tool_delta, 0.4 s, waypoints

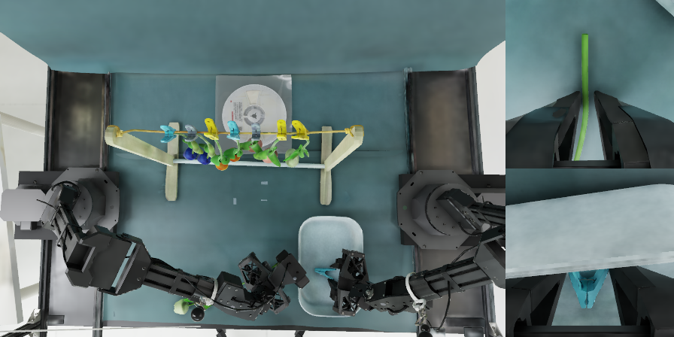R 181 959 -184, -25 97 6, -19 1 -98, 29. L 12 962 -177, 20 96 17, 63 1 -78, 9. Camera 975, -3 99 10, 100 3 0

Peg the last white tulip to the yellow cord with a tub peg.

R500500500500500500490 L502498501500500499491
